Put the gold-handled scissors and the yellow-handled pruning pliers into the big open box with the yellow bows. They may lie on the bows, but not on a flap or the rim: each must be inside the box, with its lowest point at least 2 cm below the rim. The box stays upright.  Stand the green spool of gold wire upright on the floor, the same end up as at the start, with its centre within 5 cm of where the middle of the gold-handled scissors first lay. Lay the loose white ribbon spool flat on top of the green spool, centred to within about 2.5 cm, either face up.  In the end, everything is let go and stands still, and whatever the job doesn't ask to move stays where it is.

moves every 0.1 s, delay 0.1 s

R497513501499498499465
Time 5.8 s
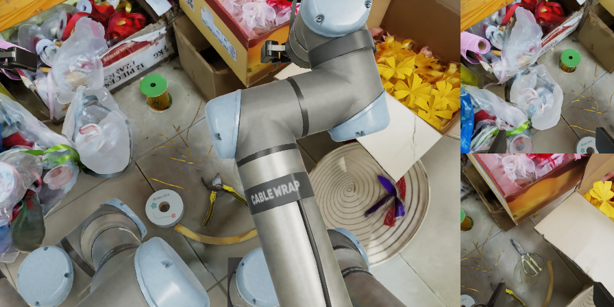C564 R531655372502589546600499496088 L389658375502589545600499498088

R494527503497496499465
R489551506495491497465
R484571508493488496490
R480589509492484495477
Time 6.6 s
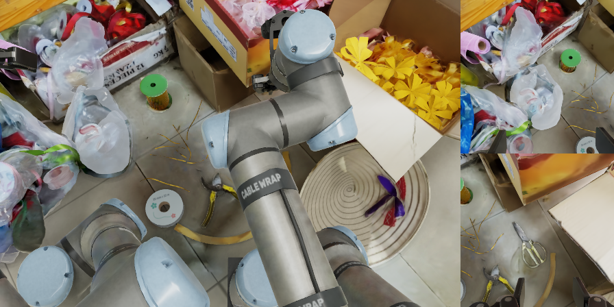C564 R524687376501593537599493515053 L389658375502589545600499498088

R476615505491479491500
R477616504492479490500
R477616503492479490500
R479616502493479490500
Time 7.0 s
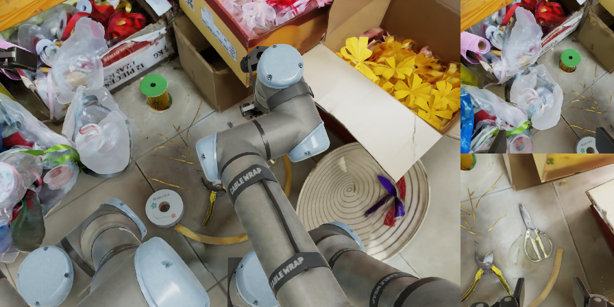C564 R518711378502595531594488531053 L389658375502589545600499498088

R480616502493478489500
R484615503493479490500
R487615505493480490500
R496610512494483493500
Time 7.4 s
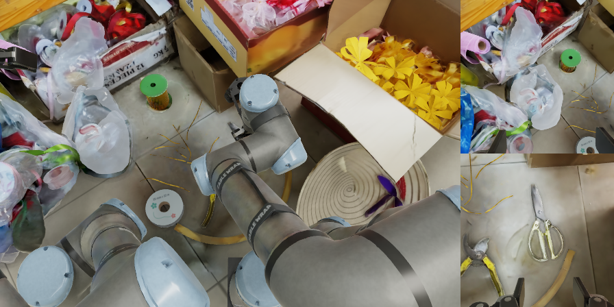C564 R513739379505596526586483547053 L389658375502589545600499498088

R504606519494485496500
R514592526495489501500
R523579532495493504500
R525560533496496506500
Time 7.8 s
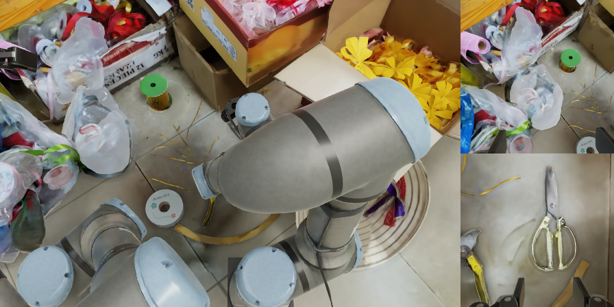C564 R514764383506597521579482559053 L389658375502589545600499498088

R525546531497498507500
R519530523498499506500
R513518515499499504500
R507510509
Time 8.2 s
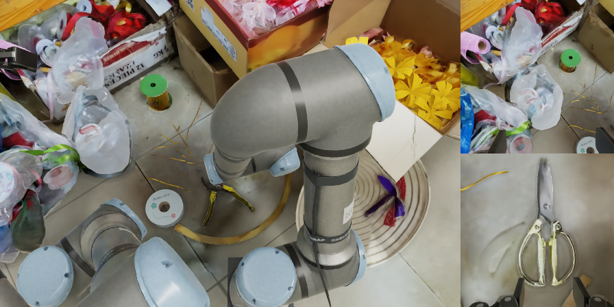C564 R519776390500598519578488561053 L389658375502589545600499498088

R504505505
R502502502
hold
hold
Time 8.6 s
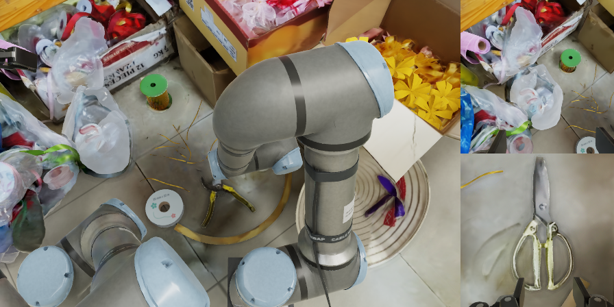C564 R521778392499598518578489562053 L389658375502589545600499498088

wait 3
R499515503
R499531506
R498550509499499501500
R498565511498499502500
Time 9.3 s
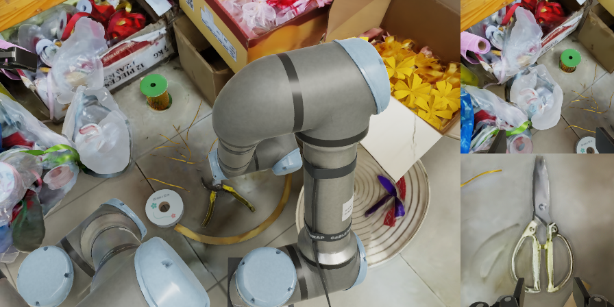C564 R521781393499598519578489562053 L389658375502589545600499498088

R498564510496499504500
R498559507495498506500
R499546504495498507500
R499535502495498507500
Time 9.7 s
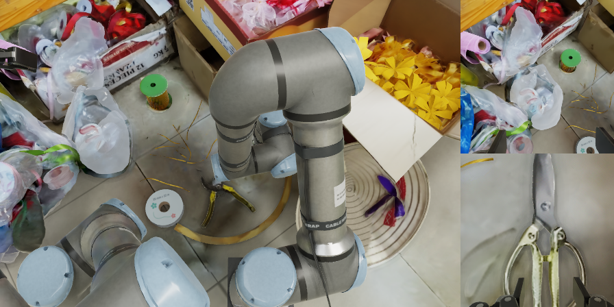C564 R520796395496599516577493563053 L389658375502589545600499498088

R499522501496499505500
R500513500497500503500
R500507500498500502460
R500504499499500501460
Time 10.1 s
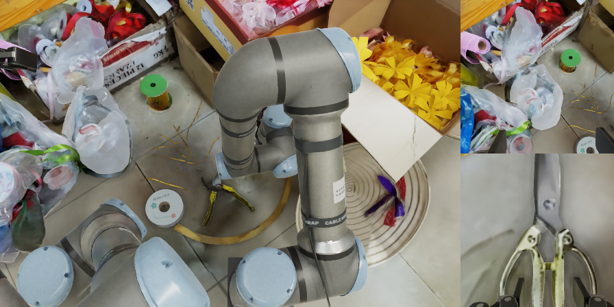C564 R520802396491599513577499564053 L389658375502589545600499498088

R500502499499500500460
hold
R500501500500500500460
R500501500500500500465
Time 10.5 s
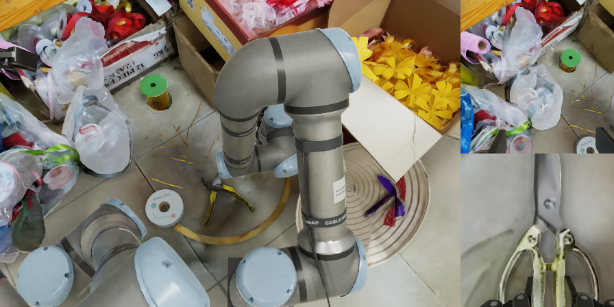C564 R520803396490599512577500564035 L389658375502589545600499498088

R497494498500500500465
R495488496500500500465
R490475493
R485464492
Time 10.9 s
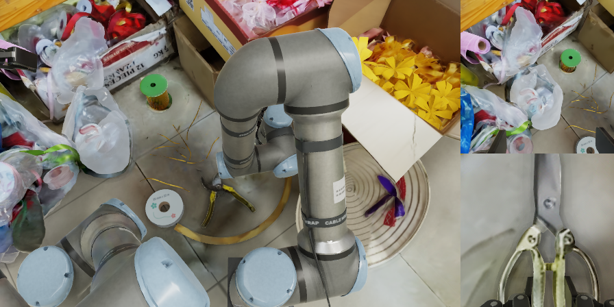C564 R520802395490599512577500564035 L389658375502589545600499498088

R483458491
R482457491
R486467493
R490477495
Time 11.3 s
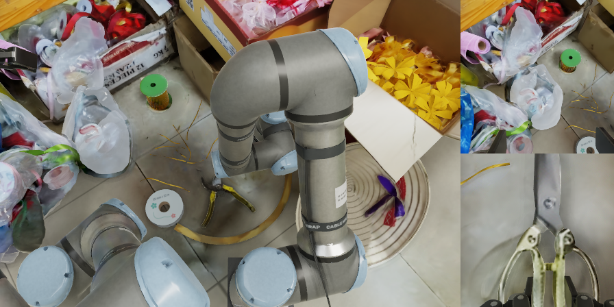C564 R516793393490599512577500564035 L389658375502589545600499498088

R494486497
R497493499
R498496500
R499497500
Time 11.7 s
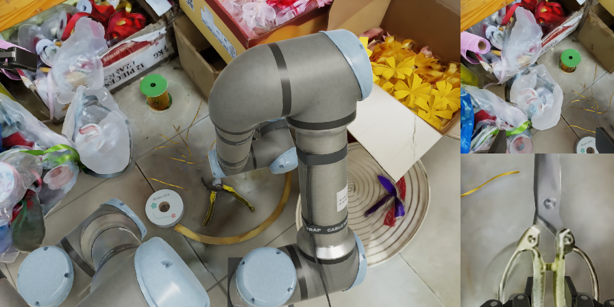C564 R514789392490599512577500564035 L389658375502589545600499498088

hold
hold
hold
hold
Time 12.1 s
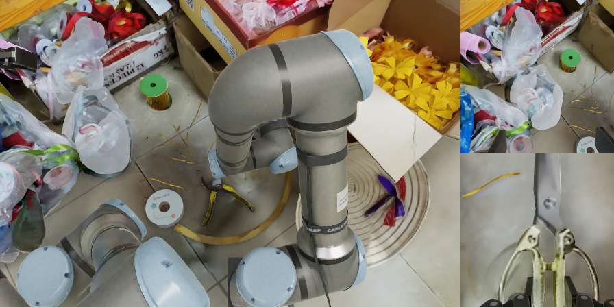C564 R514788392490599512577500564035 L389658375502589545600499498088

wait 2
R497488491501500498490
R494474482503500497490
R491451469505501496490
R489432459506502495490
R490416455507503495490
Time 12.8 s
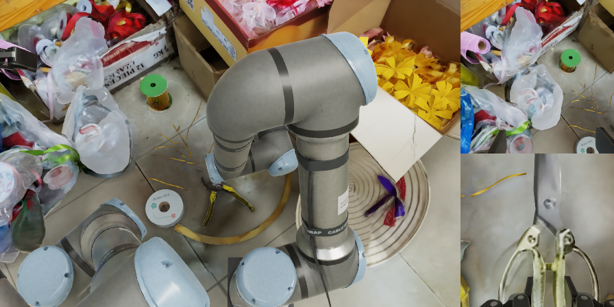C564 R513783389492599514577497564035 L389658375502589545600499498088

R493405453507504496490
R498398456507505498490
R504393459507507500490
R511390465508509502490
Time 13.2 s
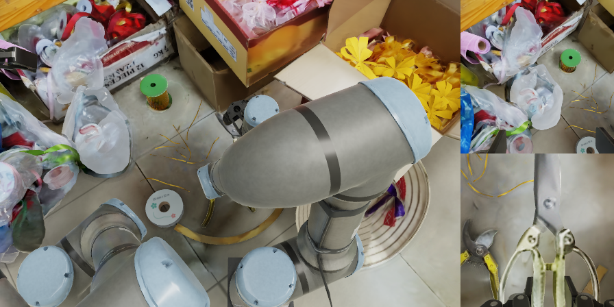C564 R510760378496598520579491561035 L389658375502589545600499498088

R518388469508511504490
R527387476508514504490
R533386482508517504490
R545388490507522503490
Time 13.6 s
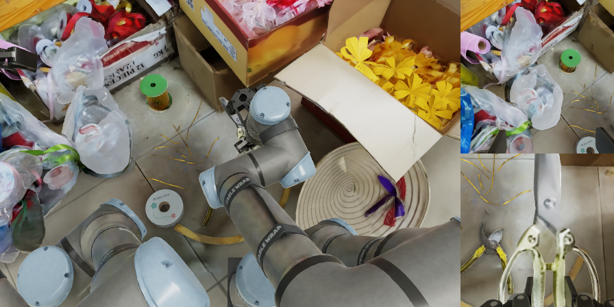C564 R513734371496596527584489553035 L389658375502589545600499498088

R553390496506526501490
R567401507504531499490
R577410516501534497490
R588429528498537495490
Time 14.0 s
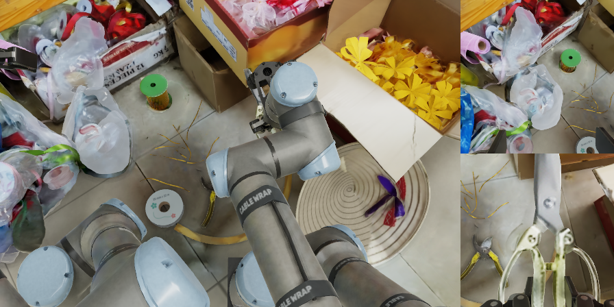C564 R525708371501595532593487534035 L389658375502589545600499498088

R596444537495539495490
R602462545492540495490
R606475550490540497490
R608487552490539499490
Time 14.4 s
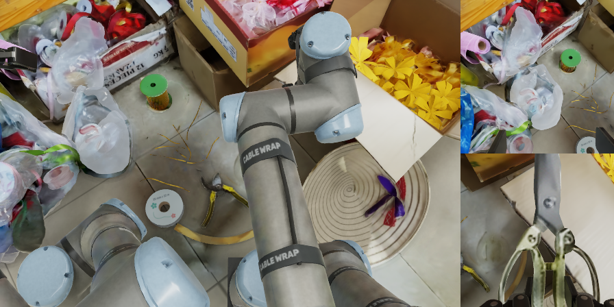C564 R547693378514595526599484504035 L389658375502589545600499498088

R610495553490538501490
R610503552492536503490
R611508551493535505490
R611515549495534507490
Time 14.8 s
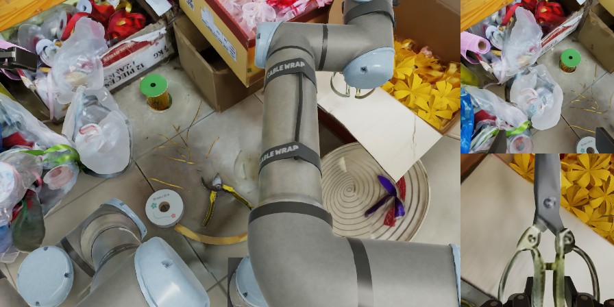C564 R573690391520597513595484474035 L389658375502589545600499498088

R610520548496533508490
R609528546498533509490
R608534543499532510490
R601546536500532510490
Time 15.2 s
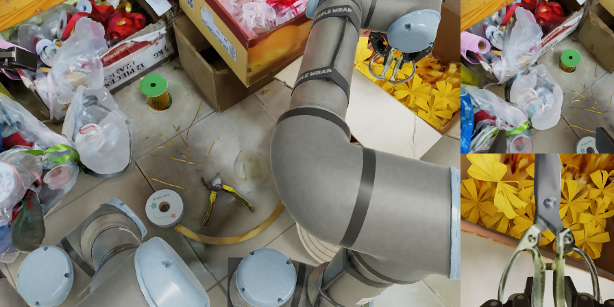C564 R602695404516599504584489447035 L389658375502589545600499498088

R595556530500532510490
R579572518500530510490
R565584507500529510490
R547588499500524509490
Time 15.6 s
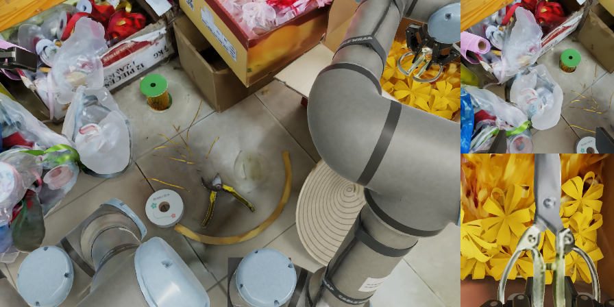C564 R622707410509600501570495429035 L389658375502589545600499498088

R532589494501520507490
R520578493500514505490
R511568493500510503490
R506554495500506502490
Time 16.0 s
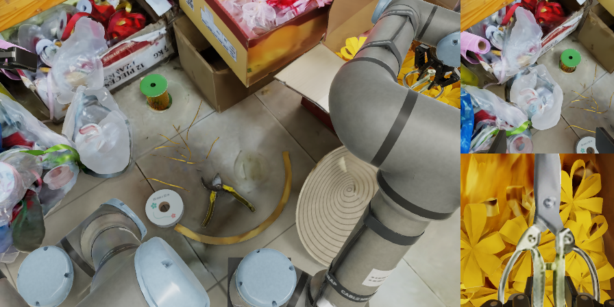C564 R631727409503600501557499418035 L389658375502589545600499498088

R503543497500504501490
R502529498500502501518
R501518498500501501518
R501510499500501501518
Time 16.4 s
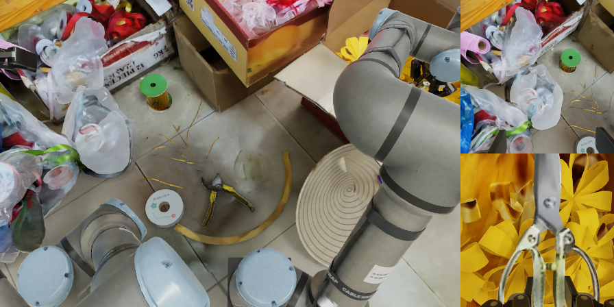C564 R632738408502600501554500416035 L389658375502589545600499498088

R500506499500500501518
R500504499500500500516
R500503499
R501502499
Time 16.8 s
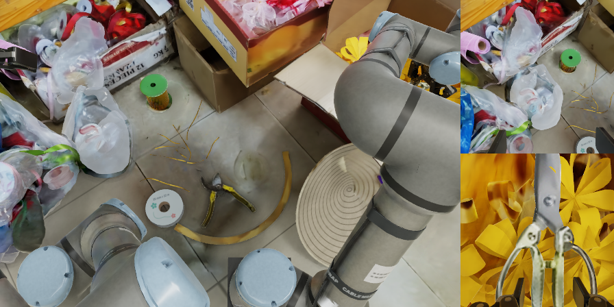C564 R632739408502600501553500415053 L389658375502589545600499498088

hold
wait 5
R499485500
R499471500
R493450499500502500500
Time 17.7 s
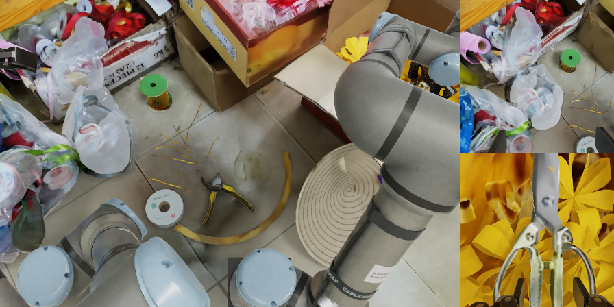C564 R632739408502600501554500416053 L389658375502589545600499498088

R487432498500503499500
R467423494499507496500
R449418490499510494500
R430423485498514492495
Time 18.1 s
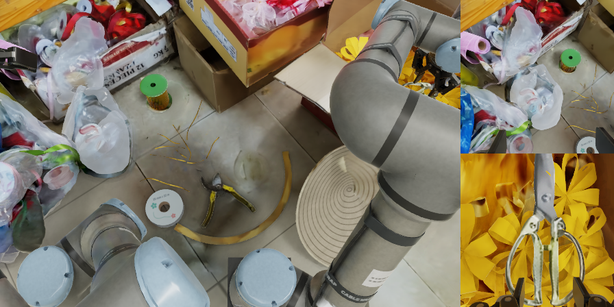C564 R628723407503600500550498414053 L389658375502589545600499498088

R416429479498516491495
R405439475498518491495
R399447471499518491490
R394457468499518491500
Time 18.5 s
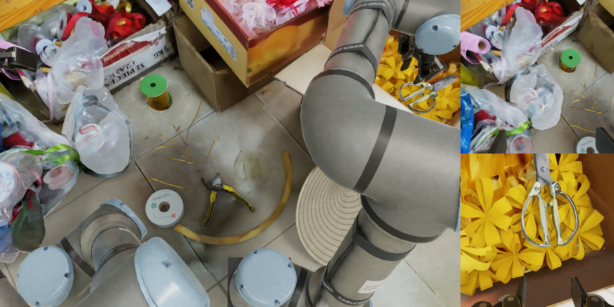C564 R611708403510600497540494408048 L389658375502589545600499498088

R392464465499518491500
R390472463500518492500
R389479461500518492504
R389486460501518492505
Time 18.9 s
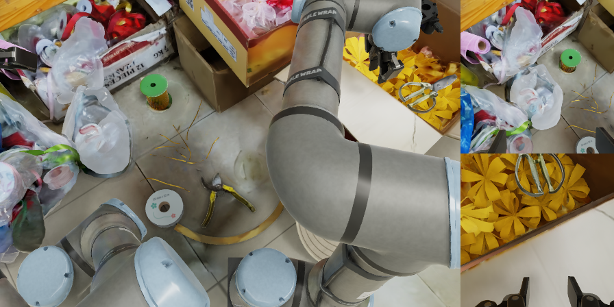C564 R585699396516599494525490404043 L389658375502589545600499498088

R389492458502517492505
R390502458502517492505
R391511457503517492500
R395527460502518491500
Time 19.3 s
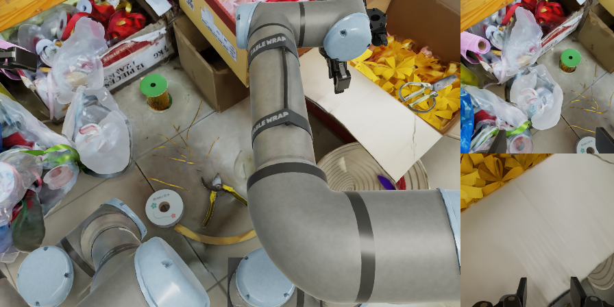C564 R557697387522597492510490401048 L389658375502589545600499498088

R400540463502518490500
R408557468501519489500
R415570472500520489500
R423582477500520488500
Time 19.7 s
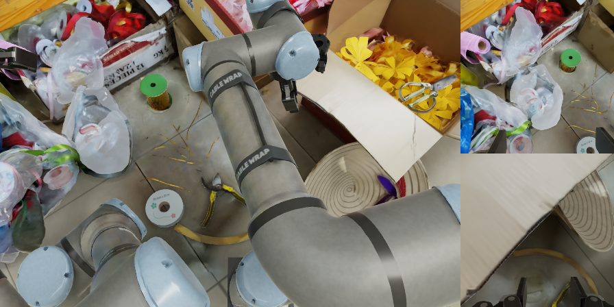C564 R533705379528595490494491401048 L389658375502589545600499498088

R429590480499520488500
R434596482499519488500
R438600483499519488500
R441602484499518487500
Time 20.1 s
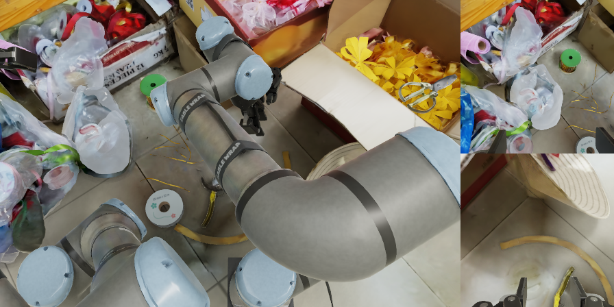C564 R515726375535592484477492403048 L389658375502589545600499498088

R443603484499518487500
R445603484500517487500
R447603484500516487500
R452596484500514488500
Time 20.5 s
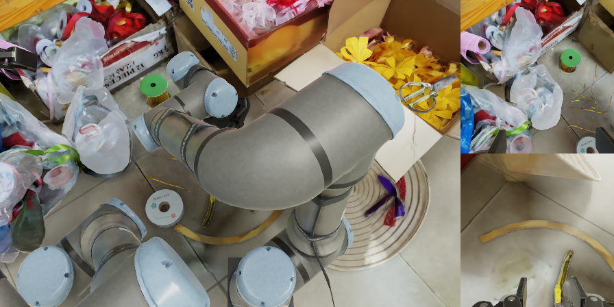C564 R501751372542588477462494408048 L389658375502589545600499498088

R456589485500512489500
R464573487500510491500
R470560489500508493500
R479541492500505495500
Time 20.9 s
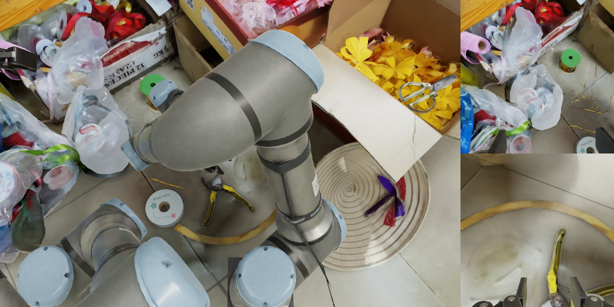C564 R491772369547584472452498412048 L389658375502589545600499498088

R486526495500503497500
R492514498
R495507499
R497503500
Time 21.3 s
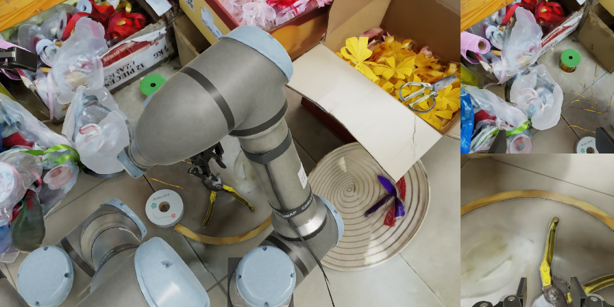C564 R487780367549582470449499414048 L389658375502589545600499498088

R498501500
hold
hold
hold
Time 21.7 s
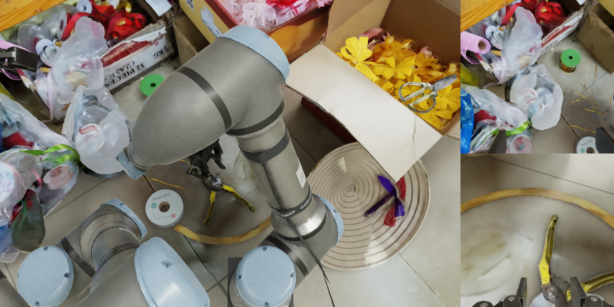C564 R486781367549582470449500414048 L389658375502589545600499498088

hold
R507512497
R514525494
R523542491500499500500
R530554488
R527554489
R523550490
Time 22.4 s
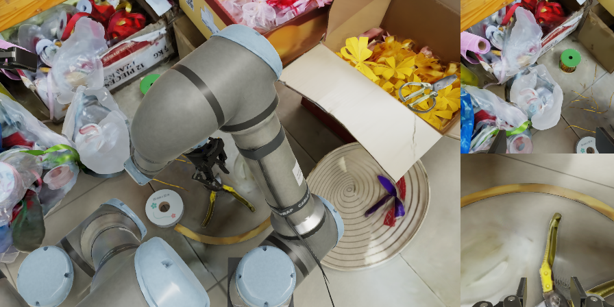C564 R490789365549582471449500414048 L389658375502589545600499498088

R517540492
R512531494
R508521496
R505513498
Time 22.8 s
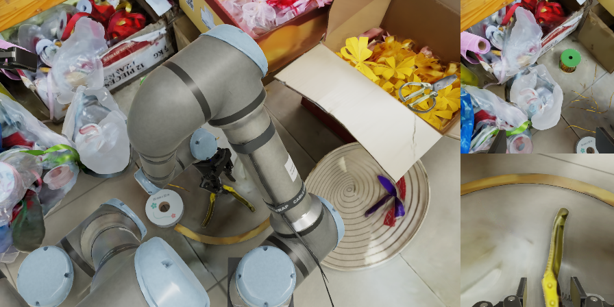C564 R494799363549582471449500414048 L389658375502589545600499498088

R504507499500499500460
R503504499500499500460
R502502499500499500460
R502502499
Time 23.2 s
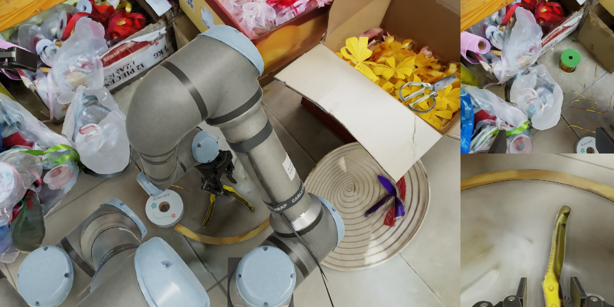C564 R495801363549582471450500413042 L389658375502589545600499498088

R501501499500500499464
R501501500500500499478
R499489500500500499479
R498477501500500500479
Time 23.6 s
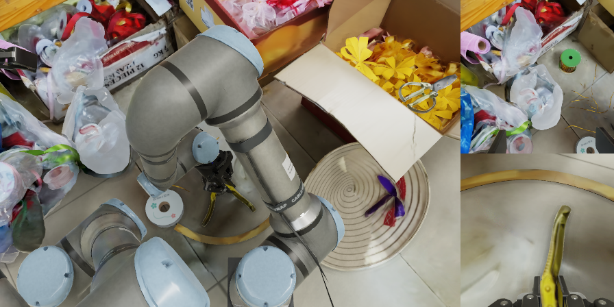C564 R495802363549582471450500413021 L389658375502589545600499498088

R496461502
R494449503
R495457502
R496468501
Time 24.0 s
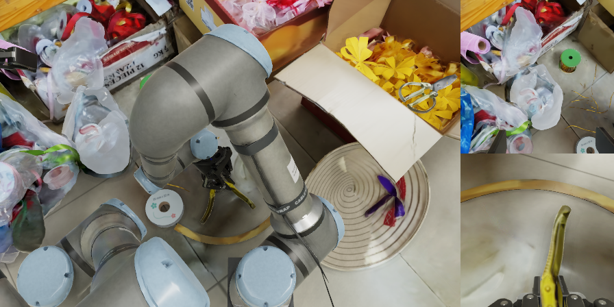C564 R495794364549582472450500413021 L389658375502589545600499498088

R497481501
R498490500
R498494500
R498497501
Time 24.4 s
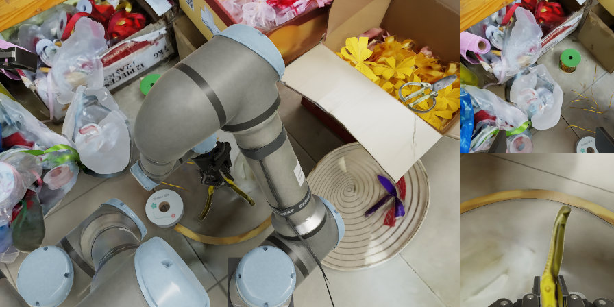C564 R494788364549582471450500413020 L389658375502589545600499498088

R499498501
hold
hold
hold
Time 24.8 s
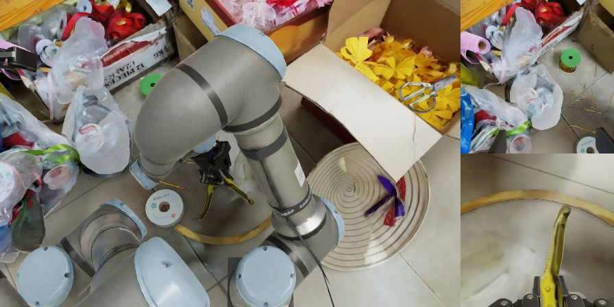C564 R494788364549582472450500413020 L389658375502589545600499498088

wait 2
R505484502499500500490
R511468504498499500490
R519441508496498500490
R526419511494497500490
R532402514494496500490
R536391515493495500490
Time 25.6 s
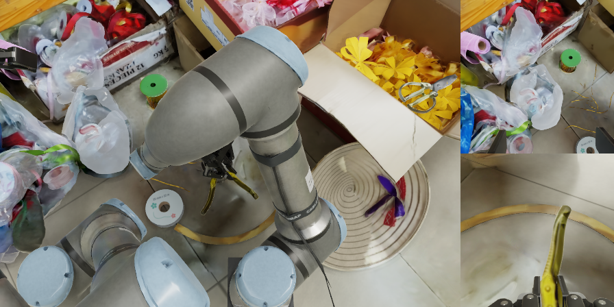C564 R497776366549582470451497413020 L389658375502589545600499498088

R539386515493495500490
R540383515493494500490
R543382516494494501490
R545382517494493501490
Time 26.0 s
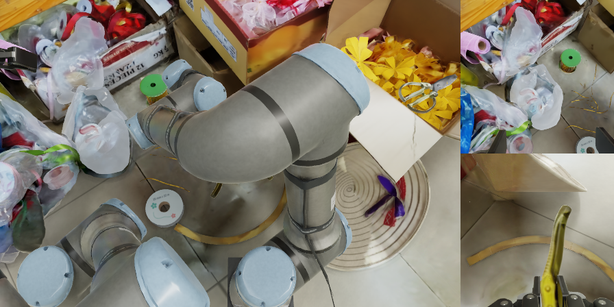C564 R506750370551580467455492411020 L389658375502589545600499498088

R549384520495491501490
R552386522496490501490
R559393528497487502490
R566398534498485503490
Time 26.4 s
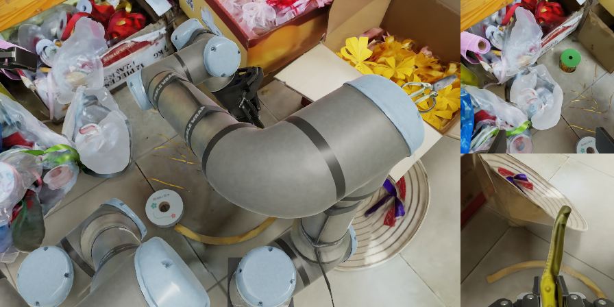C564 R517722374552579467461488409020 L389658375502589545600499498088

R575413543499482505490
R583426551501480506490
R590446559502477507490
R594462566503476508490
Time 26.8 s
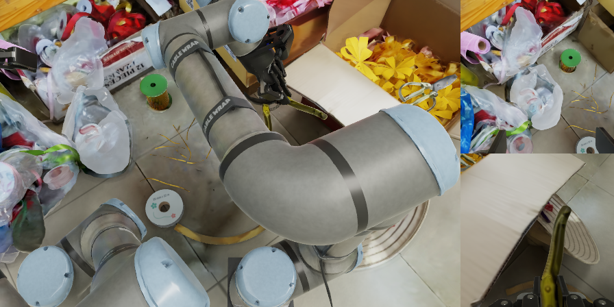C564 R534701384553581474475486404020 L389658375502589545600499498088

R596478571504475509490
R598490574504474509490
R598500576504473509490
R598506577504473509490
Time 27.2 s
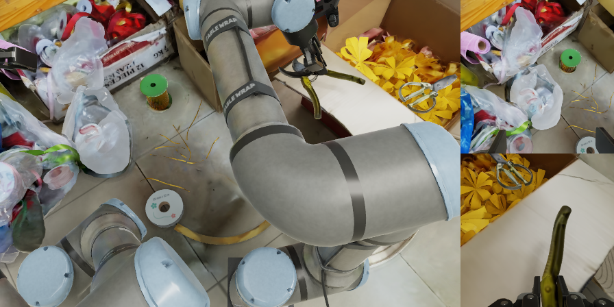C564 R557694400550586487496488401020 L389658375502589545600499498088

R597513577504472508490
R597518578504472507490
R595526578505470506490
R594532577506469505490
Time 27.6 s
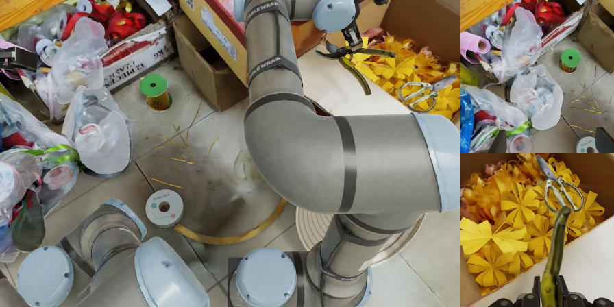C564 R580697419545589501519491402020 L389658375502589545600499498088

R588543578506469504490
R583552578507468503490
R570565577506470501490
R559576575505471500490
